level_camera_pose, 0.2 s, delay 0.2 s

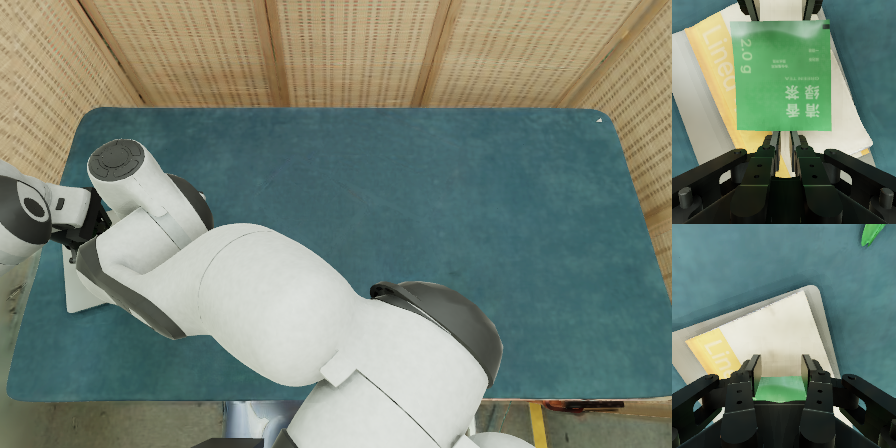R -331 761 266, -16 99 0, -1 0 -100, 37. L -453 768 264, 20 98 0, -2 0 -100, 10. Camera 851, 1 93 37, 100 -1 0
R417690316484599500499500400037 L387692316520598500498500400010

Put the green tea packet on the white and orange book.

R413700318481598499504500400037 L388700316520598501505500400010
